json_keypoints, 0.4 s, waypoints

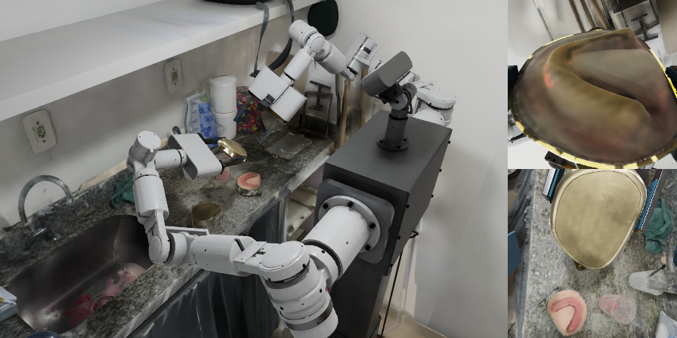R 457 -94 333, 38 50 -78, 90 2 44, 94. L 489 -33 273, -21 -94 -27, 91 -29 30, 89. Camera -210 805 948, 48 -67 -56, -81 -59 0
{"right": {"points": [412.0, -153.9, 426.7, 405.9, -94.5, 308.1, 508.1, -92.6, 358.6]}, "left": {"points": [513.2, 79.9, 305.3, 538.1, -48.5, 289.1, 439.1, -17.4, 256.3]}}

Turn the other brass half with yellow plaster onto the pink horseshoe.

{"right": {"points": [412.2, -153.8, 427.5, 406.1, -94.8, 308.6, 508.1, -91.9, 359.5]}, "left": {"points": [512.8, 79.8, 305.4, 521.1, -41.2, 276.0, 455.0, -24.9, 269.6]}}
